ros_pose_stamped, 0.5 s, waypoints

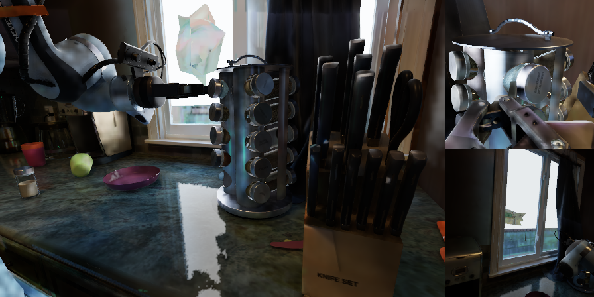R 401 -155 292, 22 -98 0, -98 -22 2, 69. Camera -47 -405 278, 88 42 -24, 42 -91 -4
pose: {position: {x: 0.4008, y: -0.1553, z: 0.2923}, orientation: {x: 0.555, y: -0.435, z: 0.550, w: 0.447}}
gripper: {position: 0.0693}

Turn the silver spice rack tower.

pose: {position: {x: 0.3407, y: -0.2001, z: 0.2940}, orientation: {x: 0.544, y: -0.452, z: 0.543, w: 0.453}}
gripper: {position: 0.0687}
